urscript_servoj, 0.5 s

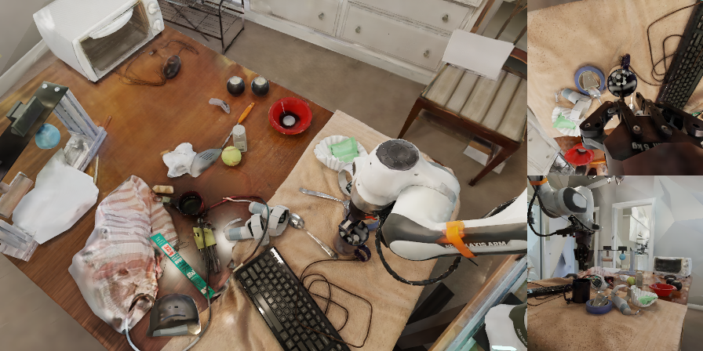R joints 20 0 -1 -139 0 140 15, 460 162 158, 0 1 -100, -8 100 1, 32. Camera 359 546 1046, 35 -30 -89, -65 -76 0
servoj([0.3481, 0.0021, -0.0148, -2.4302, 0.0009, 2.4485, 0.2547])
rq_move(162)

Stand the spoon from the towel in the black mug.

servoj([0.3499, 0.2897, 0.0006, -2.0883, 0.0255, 2.2861, 0.2591])
rq_move(164)
